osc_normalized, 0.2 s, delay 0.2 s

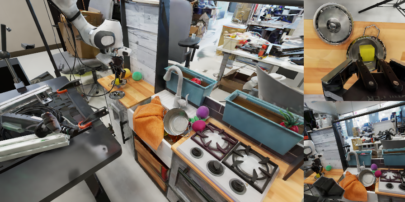R 605 255 154, -2 0 -100, -7 100 1, 30. Camera 238 -545 633, 50 63 -60, 79 -62 1

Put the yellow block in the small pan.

[0.002, -0.001, -0.010, 0.000, 0.000, 0.000, 1.00]
